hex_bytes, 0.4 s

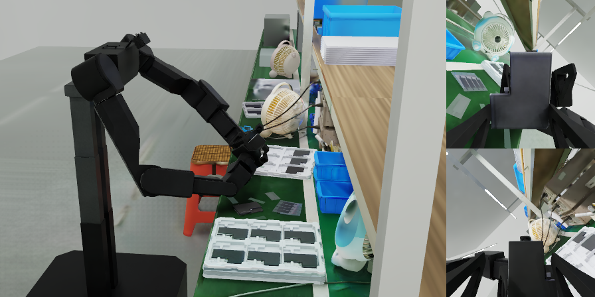R 117 623 1776, 38 -40 83, 71 71 2, 76. L 102 667 1805, 25 -15 -96, -71 -70 -8, 65. Camera 805, 0 34 94, 100 0 0

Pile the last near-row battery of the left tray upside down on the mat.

7F480781783A82581339E7F980381F8028357E57BF
